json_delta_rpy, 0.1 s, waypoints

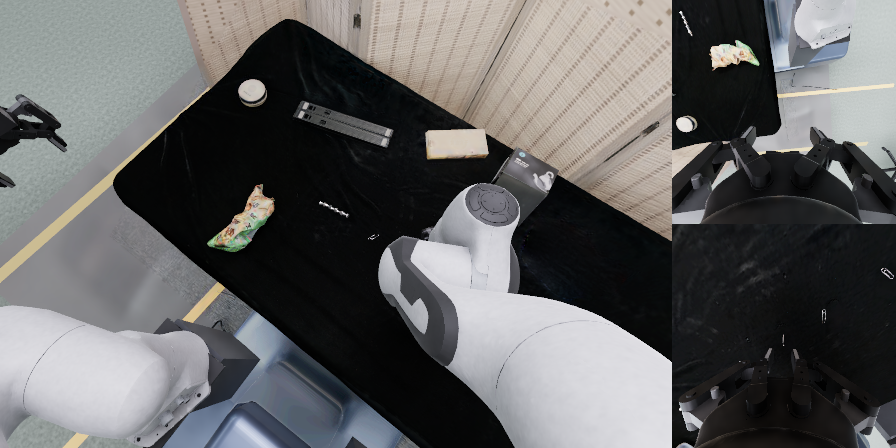R 481 -68 65, -1 -2 -100, -56 -83 2, 30. L 157 553 314, 0 0 -100, -99 14 0, 85. Camera 207 -15 821, 29 21 -93, 60 -80 0

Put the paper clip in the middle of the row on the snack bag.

{"right": {"position": {"x": 5.6, "y": -12.8, "z": -19.2}, "rotation": {"roll": 1.1, "pitch": -0.1, "yaw": 0.0}}, "left": {"rotation": {"roll": 0.4, "pitch": 0.0, "yaw": 0.6}}}
